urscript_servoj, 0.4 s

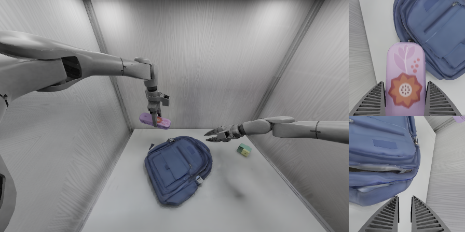R joints 49 -82 -130 -106 1 14 19, 561 -218 141, 47 53 -71, 70 26 66, 25. L joints -62 32 115 -86 -27 36 -70, 606 141 263, 12 -1 -99, -97 19 -12, 89. Base. Camera 45 26 675, 83 0 -55, -1 -100 0
servoj([0.8563, -1.4275, -2.2609, -1.8461, 0.0220, 0.2376, 0.3373]) # right
rq_move(201) # right
servoj([-1.0738, 0.5589, 2.0101, -1.4979, -0.4723, 0.6338, -1.2132]) # left
rq_move(66) # left
set_base([0.000, 0.000, 0.0000])

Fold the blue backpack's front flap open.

servoj([0.7831, -1.3508, -2.2711, -1.6269, -0.3152, 0.5735, -0.0354]) # right
rq_move(197) # right
rq_move(80) # left
set_base([0.000, 0.000, 0.0003])
